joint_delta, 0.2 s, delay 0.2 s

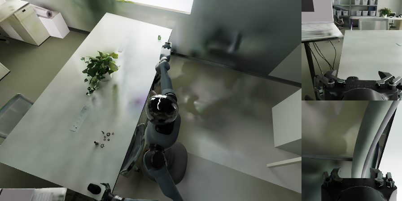R joints -146 -22 -14 21 49 37 -12, 157 -1063 193, -8 -64 -77, 100 -4 -7, 69. L joints 117 -52 -65 -109 -48 -2 17, 367 493 125, 94 -5 -34, -5 -100 0, 101. Camera -28 362 1448, 15 -49 -86, -96 -29 0

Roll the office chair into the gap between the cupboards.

R500502499497500501503502 L500500500500500500500499
